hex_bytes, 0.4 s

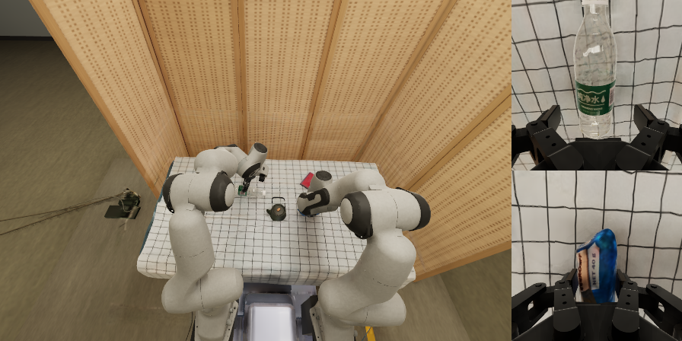R 302 1104 583, 0 100 0, -2 0 -100, 42. L -60 1051 723, -26 96 3, -12 0 -99, 85. Camera 1153, 0 79 62, 100 0 0

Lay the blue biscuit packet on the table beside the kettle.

7FD7FF8197FC7F57FE81080080080080080080000F
